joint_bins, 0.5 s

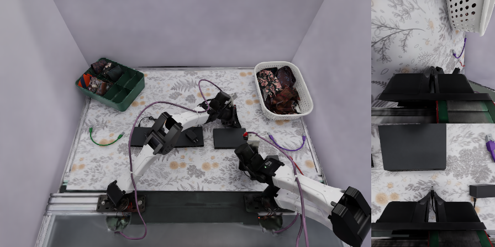R joints 43 48 16 -24 27 36, 181 -217 24, 68 0 -73, -1 -100 -2, 9. L joints -47 150 120 -11 26 -43, 367 -225 15, 14 -79 -59, -33 -60 73, 0. Camera -188 19 950, 52 2 -85, 0 -100 -2

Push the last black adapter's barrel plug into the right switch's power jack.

106 144 127 152 115 111 0 128 128 128 128 128 128 0
